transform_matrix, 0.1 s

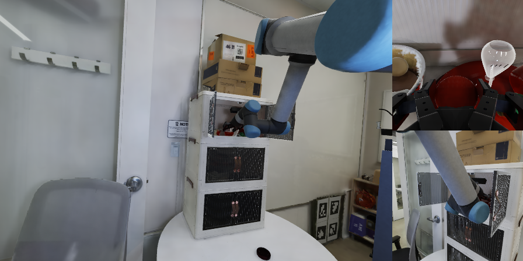R 855 -124 616, 88 -7 -48, -8 -100 0, 61. Camera -68 461 628, 94 -35 -3, -35 -94 6
matrix: 0.475 -0.084 0.876 0.855 -0.037 -0.996 -0.075 -0.124 0.879 0.003 -0.476 0.616; gripper: 0.061

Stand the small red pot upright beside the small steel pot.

matrix: 0.336 -0.092 0.937 0.847 -0.034 -0.996 -0.086 -0.124 0.941 -0.003 -0.338 0.639; gripper: 0.021
